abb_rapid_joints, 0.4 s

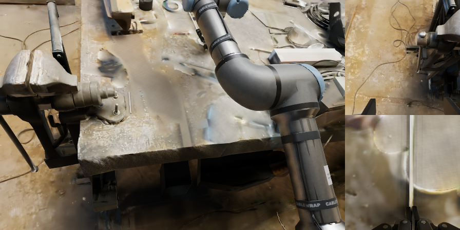R joints -95 -157 -22 -92 90 -1, 863 -523 24, -2 1 -100, -8 -100 0, 6. L joints -43 -53 -111 -85 70 41, 374 379 375, 48 1 -88, 2 -100 0, 88. Camera 75 -2 712, 52 -29 -80, -30 -94 15
T_ROB_R: MoveAbsJ [-95.1,-157.3,-21.7,-92.2,90.1,-0.7], vmax, fine, tool0;
T_ROB_R: g_MoveTo 5.5;
T_ROB_L: MoveAbsJ [-43.4,-53.1,-110.9,-84.8,70.1,41.4], vmax, fine, tool0;
T_ROB_L: g_MoveTo 87.6;

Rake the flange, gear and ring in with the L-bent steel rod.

T_ROB_R: MoveAbsJ [-94.5,-150.0,-36.3,-85.8,90.1,0.0], vmax, fine, tool0;
T_ROB_R: g_MoveTo 0.1;
